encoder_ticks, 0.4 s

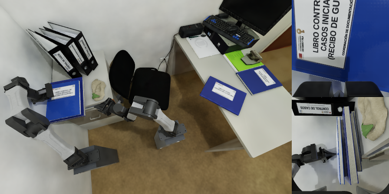R joints 56 126 50 71 7 90, 286 153 81, 66 74 -9, -5 -7 -100, 59. L joints 22 132 124 -73 6 108, 454 517 92, 19 -4 -98, -98 -7 -19, 0. Camera -92 -87 906, 41 -12 -91, -29 -96 0
2683,3480,2616,2851,2131,3076,59,2303,3545,3453,1223,2121,3277,0

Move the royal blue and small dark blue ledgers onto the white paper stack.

2683,3480,2616,2851,2131,3076,59,2300,3563,3393,1306,2113,3274,0
